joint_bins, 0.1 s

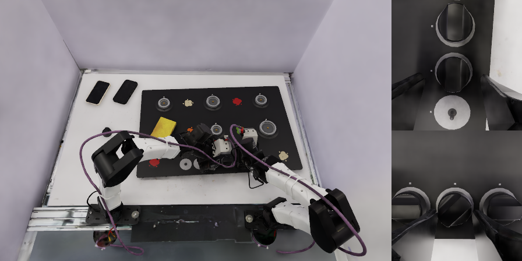R joints 30 65 28 -17 15 20, 235 -204 57, 62 6 -78, 9 -100 0, 43. L joints -52 107 62 -4 21 22, 228 -78 54, 8 -70 -71, -99 -12 1, 70. Camera -166 5 992, 50 -1 -87, 3 -100 2

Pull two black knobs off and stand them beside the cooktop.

125 126 126 131 122 117 148 128 128 128 128 128 128 138
